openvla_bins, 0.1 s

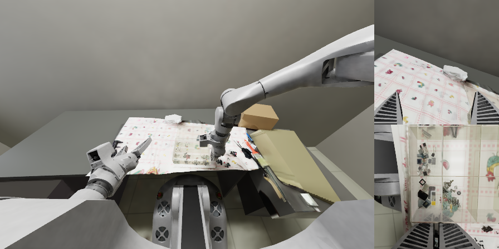R 153 215 636, 0 75 66, 3 -66 75, 7. L -237 93 506, -1 -33 94, 94 -33 -11, 119. Base. Camera 596, 1 -75 -66

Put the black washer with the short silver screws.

128 128 128 128 128 128 0 128 128 128 128 128 128 253 128 128 128
